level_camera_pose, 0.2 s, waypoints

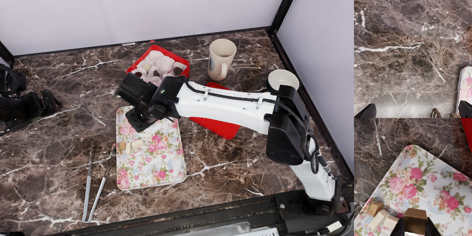R -117 621 340, -38 88 29, 73 9 68, 23. L -387 575 336, 13 88 46, 91 -29 29, 95. Camera 716, 0 88 48, 100 0 0
R471655335462588529573509568023 L403644334513588546591471529095

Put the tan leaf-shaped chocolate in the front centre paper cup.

R472648355450579536578523558000
